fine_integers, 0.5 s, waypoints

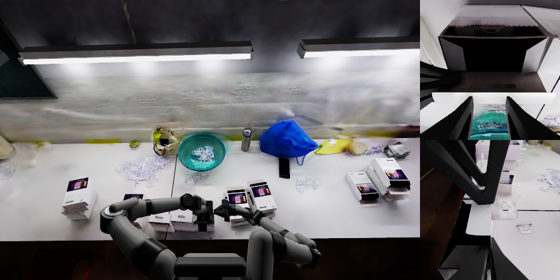R 337 0 178, -1 98 -20, 100 1 0, 2. L 332 45 221, 22 0 -98, -1 100 0, 32. Camera -90 -18 1289, 65 2 -76, 0 -100 -3
33742,-37,17775,-13508,-13630,-10935,186,33175,4543,22075,-159,29179,11,3151

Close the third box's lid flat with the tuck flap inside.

33686,-551,17935,-13668,-13636,-10916,3549,33157,4517,22762,-193,29722,-12,3529
